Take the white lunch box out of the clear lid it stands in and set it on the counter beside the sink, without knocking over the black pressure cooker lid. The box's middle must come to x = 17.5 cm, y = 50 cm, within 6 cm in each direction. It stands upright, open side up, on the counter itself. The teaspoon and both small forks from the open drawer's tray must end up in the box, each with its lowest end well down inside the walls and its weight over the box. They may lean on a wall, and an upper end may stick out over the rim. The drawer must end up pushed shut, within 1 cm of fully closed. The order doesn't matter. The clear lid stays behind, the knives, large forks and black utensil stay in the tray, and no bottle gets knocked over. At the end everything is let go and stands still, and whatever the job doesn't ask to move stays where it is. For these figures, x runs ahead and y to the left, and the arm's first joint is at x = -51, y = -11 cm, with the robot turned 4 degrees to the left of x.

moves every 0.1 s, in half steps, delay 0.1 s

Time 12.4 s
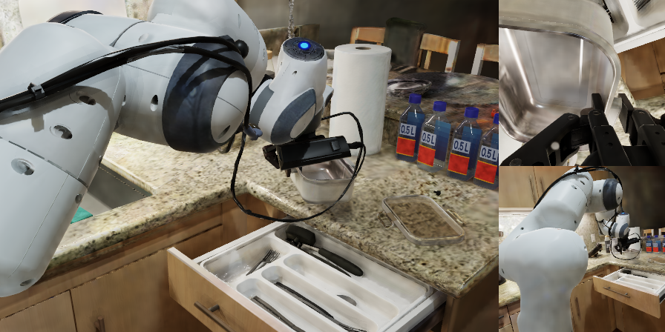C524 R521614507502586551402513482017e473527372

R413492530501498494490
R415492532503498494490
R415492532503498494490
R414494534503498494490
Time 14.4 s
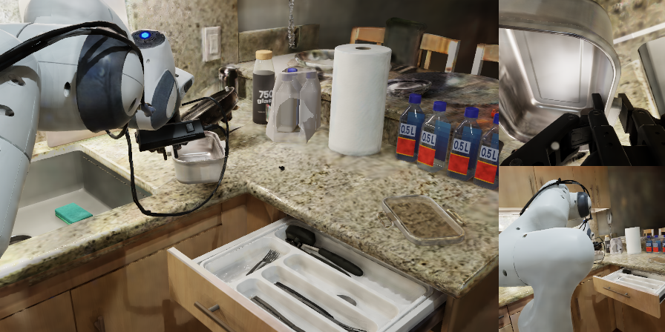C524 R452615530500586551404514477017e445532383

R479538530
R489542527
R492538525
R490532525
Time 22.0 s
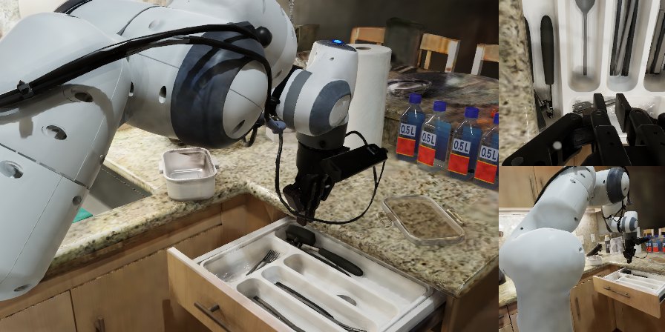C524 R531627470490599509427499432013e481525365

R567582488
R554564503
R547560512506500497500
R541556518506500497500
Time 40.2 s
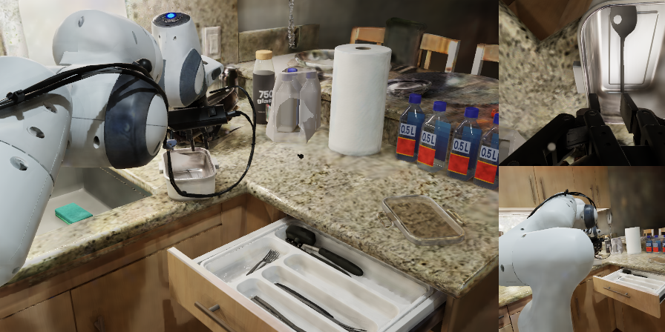C524 R475608530509590542401511497023e452540385

R561520405483540514500
R557522405483540514509
R553518407485540515509
R551512408485540515507
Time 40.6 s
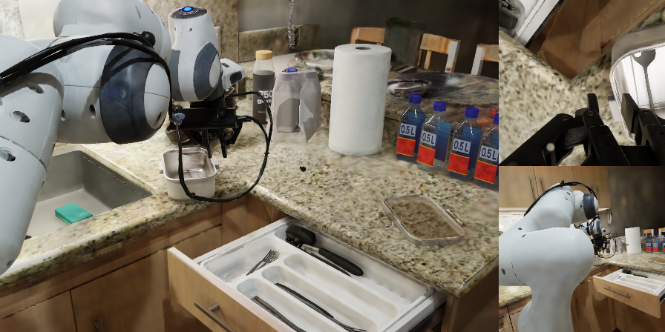C524 R486611519512594532402506518033e454533382

R551510408485540515500
R549514410484542517500
R546520414484544517500
R542530422482548516500
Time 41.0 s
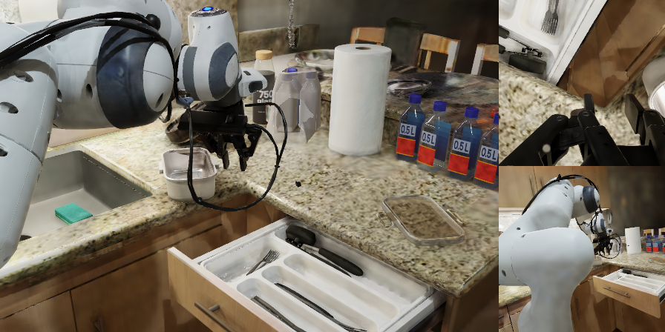C524 R496613506512597521408503539032e456528379

R537538427482550516500
R532550437489536513500
R531562447493522509500
R526576454497510508500
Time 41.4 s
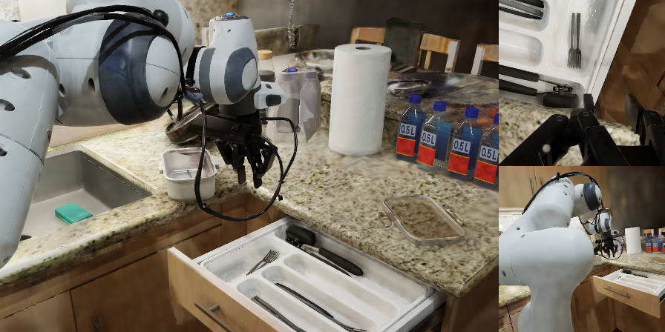C524 R503620496510599511418502557032e458528378

R524584462502504504500
R518592476506500503500
R513596485506498503500
R504574496506496503500
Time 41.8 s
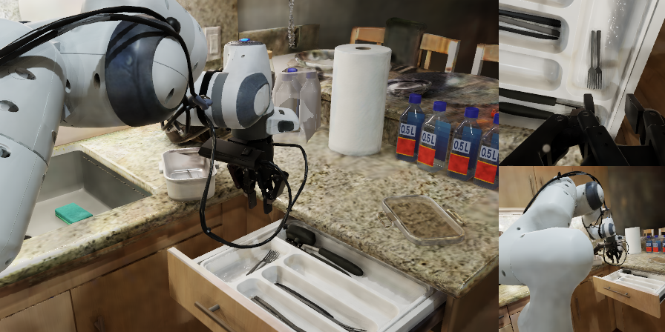C524 R508632489509599508420503560032e460528378

R500568504508494503500
R499560510508494501500
R497556512508494501500
R497548512508494503500
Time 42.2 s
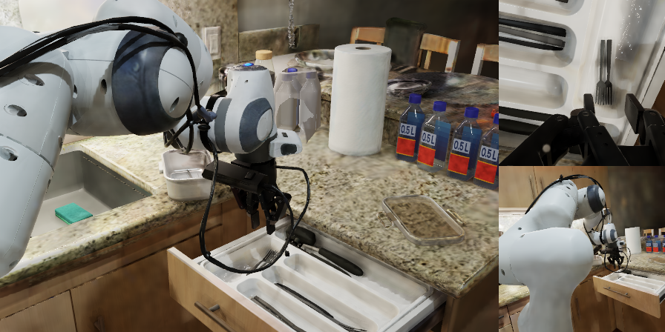C524 R509641487509599507420503560032e461531379

R497542512508494503500
R499536514508494503500
R497532514508494503500
R497530516508494503500
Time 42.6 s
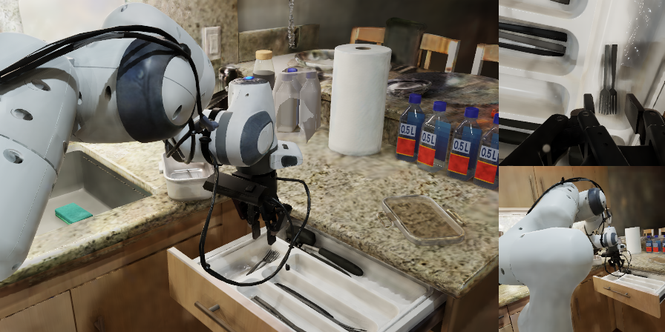C524 R510645486509599507421503561032e461533380

R495530516510492503500
R495530516510492503500
R495530516508492503500
R493526515508494503500
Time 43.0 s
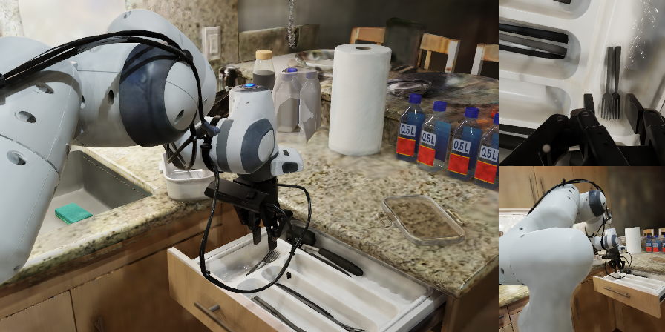C524 R510649486510599507420503560032e462534381

R492518517508494503500
R492514517508494503500
R492510517508494503500
R492508519508494503500
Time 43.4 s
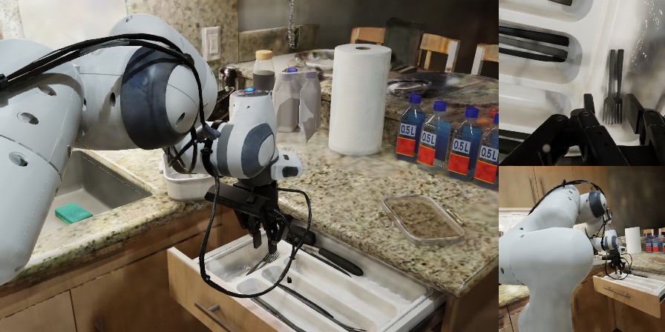C524 R510650486509599507420503560032e462535381

R492508519508494503500
R493508515508494503500
R495508510506496503500
R498504504
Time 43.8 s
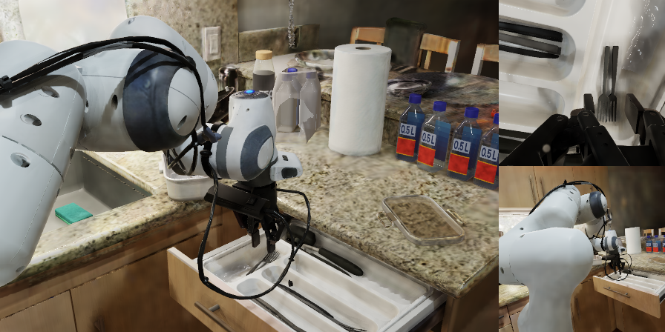C524 R509651488508599511419501559032e462536381

hold
hold
hold
hold
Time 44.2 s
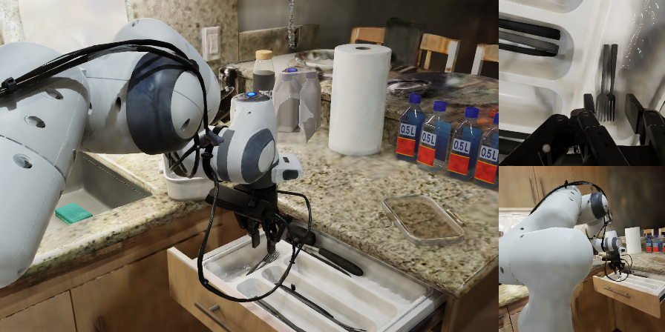C524 R509651488508599511419500558032e463536381

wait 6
R496516500
R494532499
R492544501500498500500
R491550505
R495548508
R499542510
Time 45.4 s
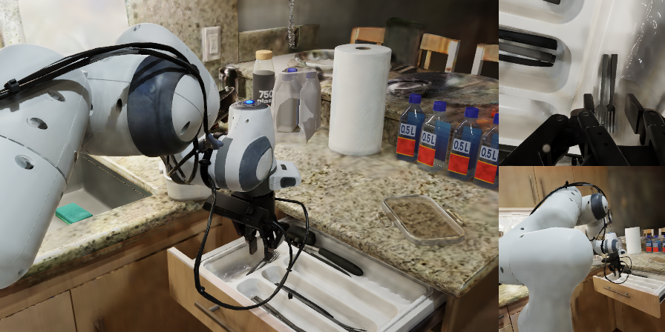C524 R507656487507599511418499558032e463538382

R503536510
R503532512
R505530513
R505530514
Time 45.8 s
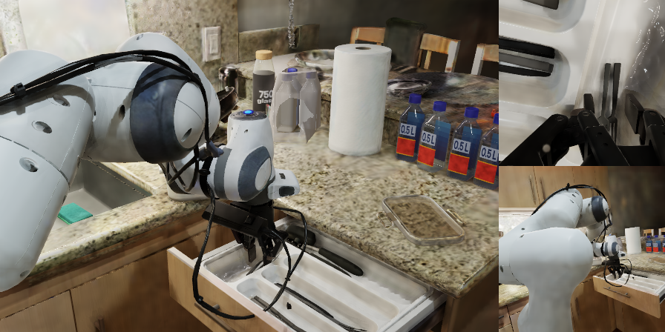C524 R507660486507599511418500558032e463540383

R505526514
R504522516
R504516516
R504512518
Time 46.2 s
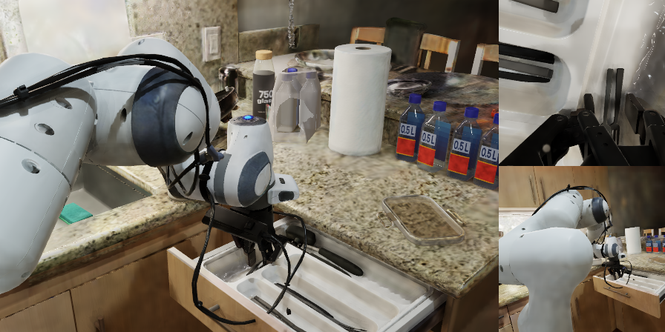C524 R507662486507599511418500558032e463541383

R504510518
R504510518
R504510516
R505510511
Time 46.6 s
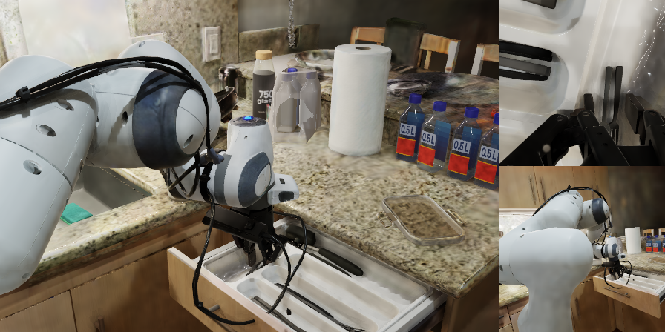C524 R507663488508599512418500558032e463542383

R503506506
hold
hold
R499502494
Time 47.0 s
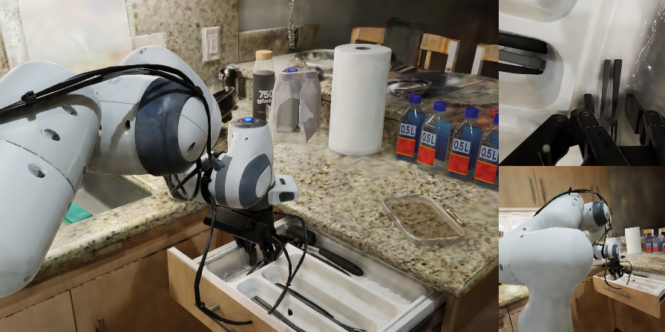C524 R508663489508599512418499557032e463544384

R499502492
R499502492
R499502492
R499502492
R499502492
R499502492
R499502492
R499502492496500500467
R499502492498500500467
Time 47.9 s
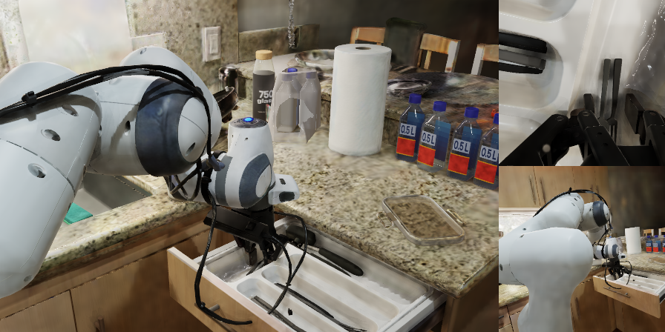C524 R508663489508599512418500558030e463544384

R499502494498500500470
R492502499500500500479
R490504501500498500488
R488504503
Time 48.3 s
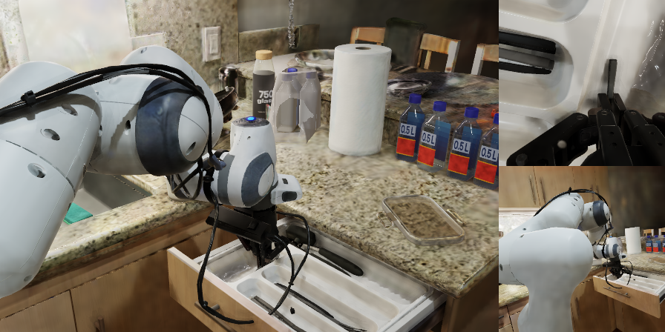C524 R509663488508599511418500558004e464543384

R488504503
R490504503
R490504501
R492504501
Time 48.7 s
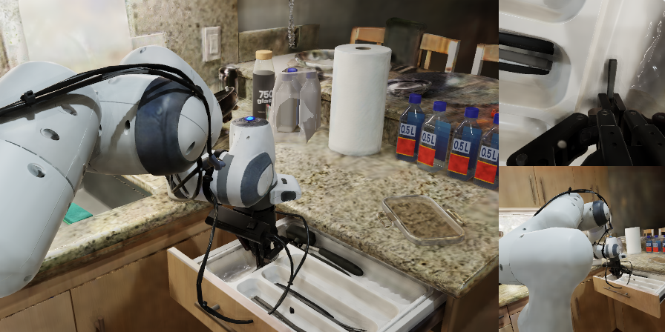C524 R508662488508599511418500557004e463541383

R492504501
R494504501
R494454501
R494406501
R489358505502494498496
R491318507506488497496
R494348499504488496496
R490350499507480495496
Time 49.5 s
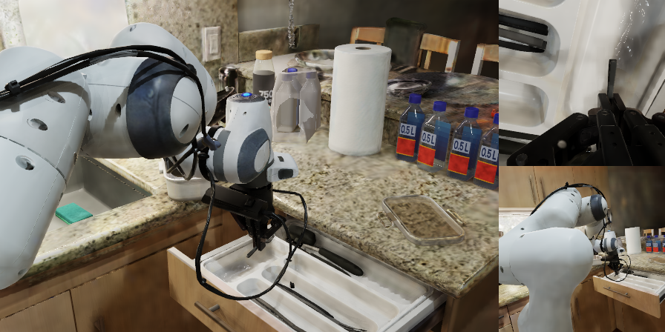C524 R506645492508599513416499554004e462535381

R486354501509472493496
R472348515511464489496
R463340527513460487496
R455362534513464489496
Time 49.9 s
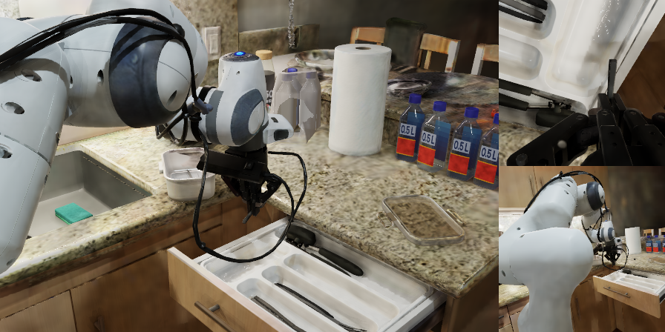C524 R502627496508598520409499541004e459526377

R452388538511466489496
R452422544511470489496
R453446552509470487496
R452460562511472487496
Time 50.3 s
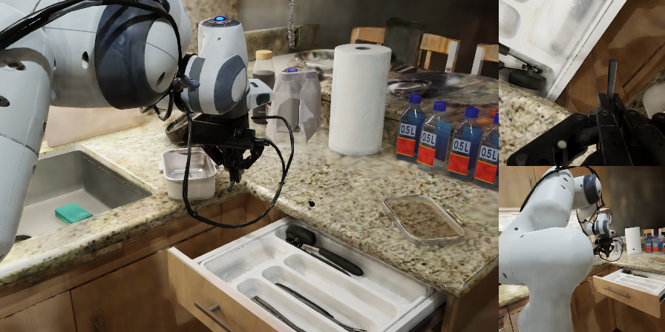C524 R491615502506596526403499525004e457521374

R453466574513474487496
R454474582513476489496
R457482590515478487496
R459488595515478487496
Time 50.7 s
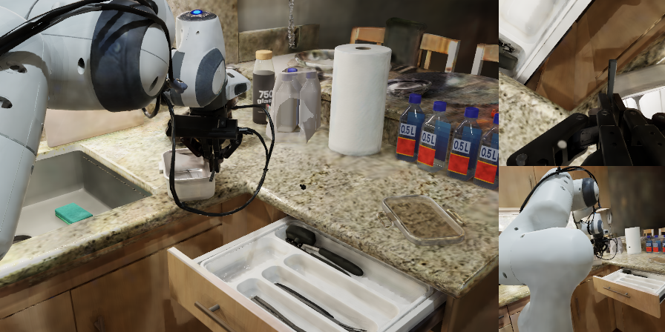C524 R480613510504595529401501512004e454524377

R461488595515480487496
R479486578513484489496
R485484575513486491496
R492482568513488491496
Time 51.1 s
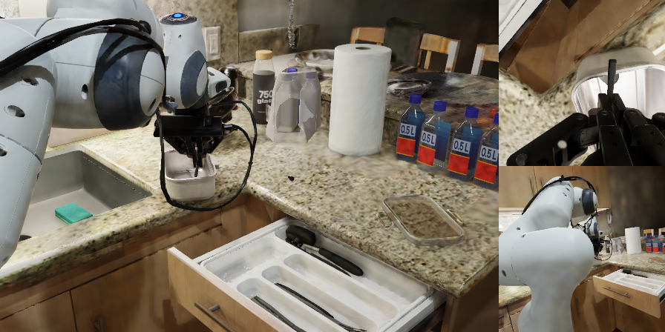C524 R471614518504594533400503503004e452530381

R492480564513490491496
R495480556511490491496
R495480550509492493496
R500480544509494493496
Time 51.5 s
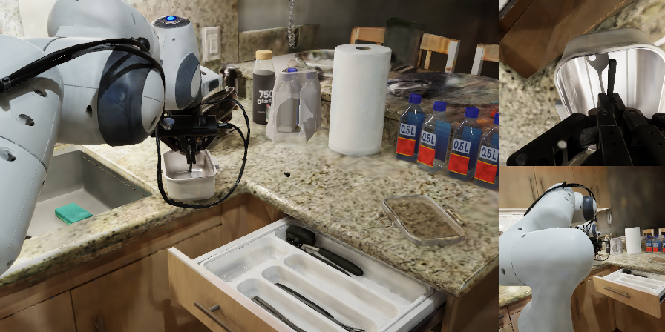C524 R467615524503593536400504498004e451535383

R504480539507494493496
R505480535507494493496
R505480533507496493496
R505478531507496493496
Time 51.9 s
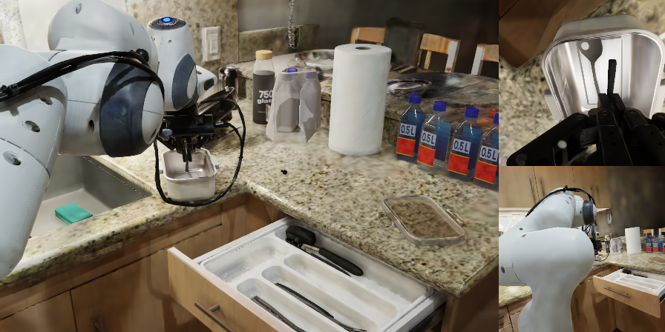C524 R465615528502593538400504495004e450538385

R505478529505496492496
R510478525505498492496
R514478521505498494496
R516478518505500494496
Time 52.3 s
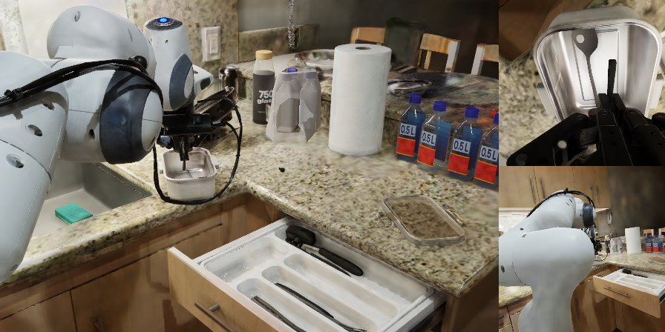C524 R463615529502592538400505494004e450541386

R519478514505500494496
R519478514505500494496
R519478512505500494496
R517482512
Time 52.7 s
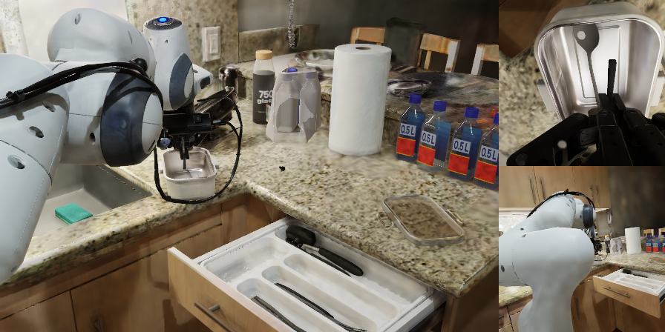C524 R464614530503592539400506494004e450541386

R511488507
R506496503
hold
hold
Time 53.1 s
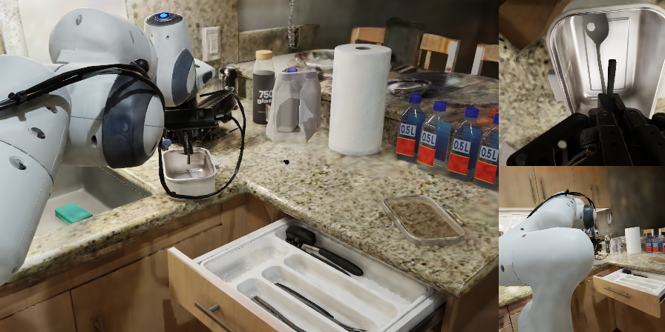C524 R466612531505591540401508494004e450542386

hold
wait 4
R500526500
R500550500
R500556500
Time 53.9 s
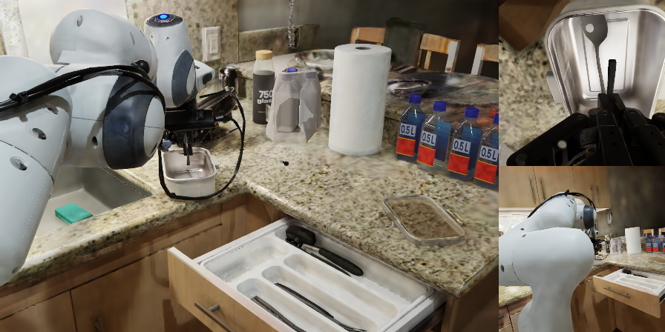C524 R466614531504592540400507494004e450543387

R500560504
R501552506
R501544508
R501534508
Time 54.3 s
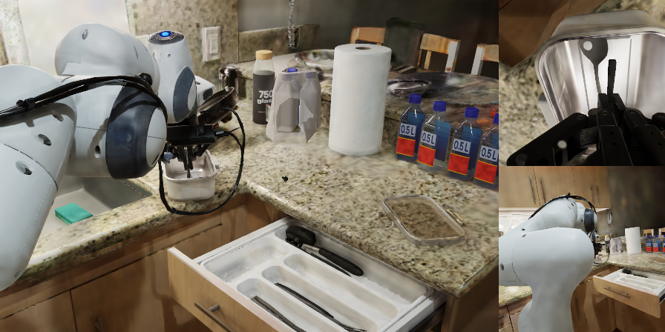C524 R466623530504592538400507494004e451546388

R501526508
R501520508
R501518508
R501518508
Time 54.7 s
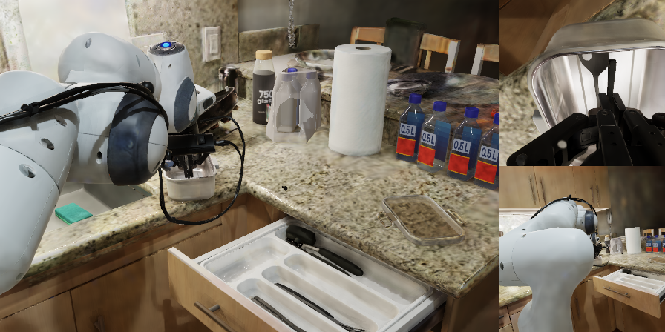C524 R466627530504592538400507494004e451548388

R501514508
R501512508
R501510508
R501508508
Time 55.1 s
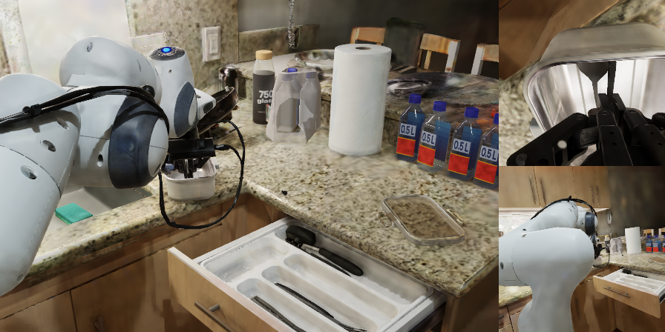C524 R465629530504592538400507494004e451549388

R501506508
R501504508504502498514
R501502508504502498514
R501502506504502498513
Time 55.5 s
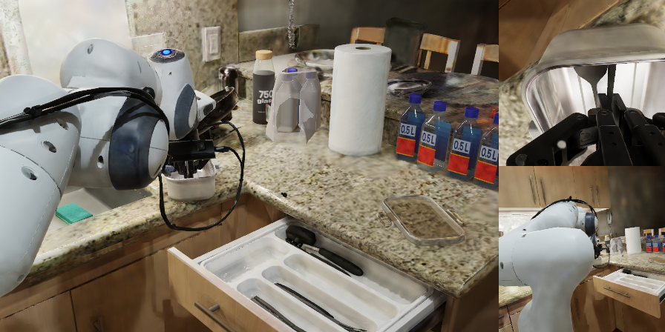C524 R466630531504592539400507494013e451549389

R502500504
hold
hold
hold
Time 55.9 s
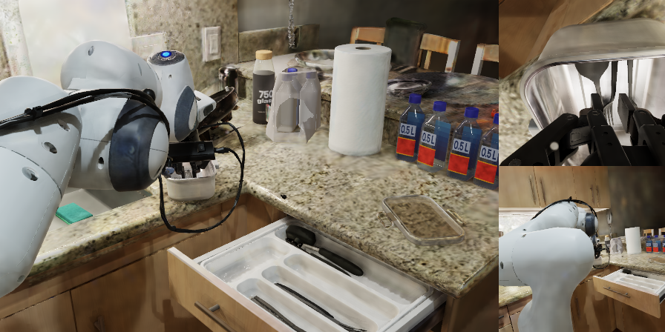C524 R466630532504591541400507495018e451550389

hold
hold
hold
hold
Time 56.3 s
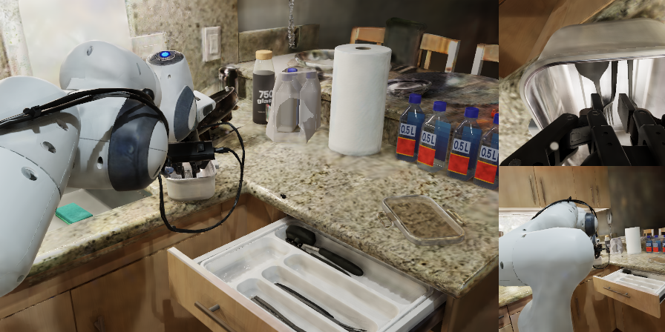C524 R466630532505591540400508495018e450550389

hold
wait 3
R498450498
R498400498
R501376468498506502500
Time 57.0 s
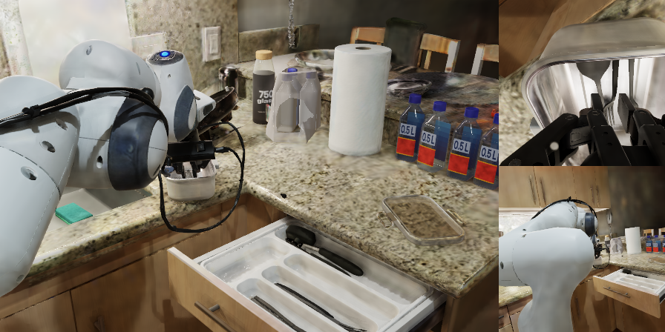C524 R466626532505591542400508495018e450546388

R502372432494512503500
R506422398489518505500
R506472374487522507500
R507510366487522507500
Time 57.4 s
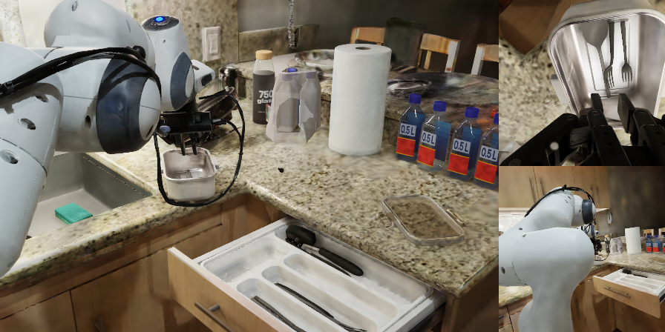C524 R468611524508591541400507504018e450531382

R504528368489522507500
R502532372491522505500
R500526375493522505500
R497520379495522506500
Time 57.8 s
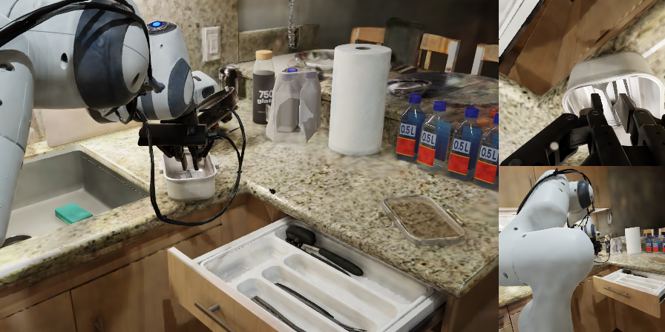C524 R470616510510593536401505514018e449520375

R497516381496522504500
R497514385496522504500
R497514387496522504500
R496514391496522504500
